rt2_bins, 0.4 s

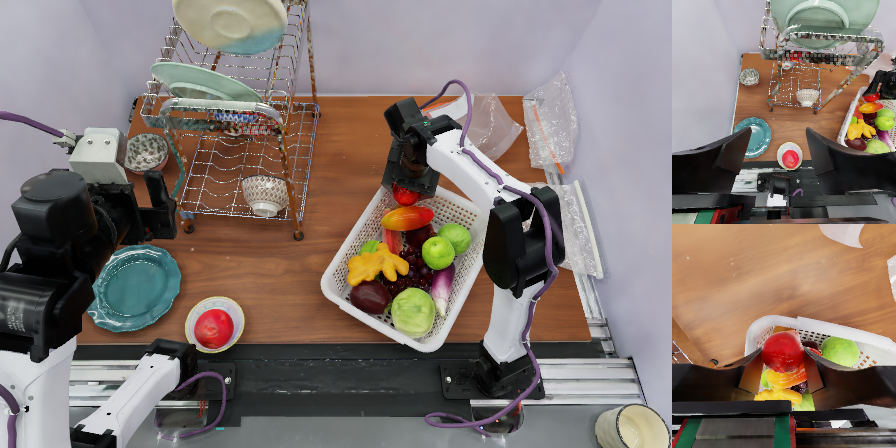R 385 -153 116, 36 -10 -93, -29 -96 -1, 58. L 185 295 388, 91 0 -42, -1 -100 -1, 86. Camera -171 13 954, 49 -1 -87, 0 -100 1

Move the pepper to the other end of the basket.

0 128 128 128 129 127 129 49 128 128 128 128 128 128 0
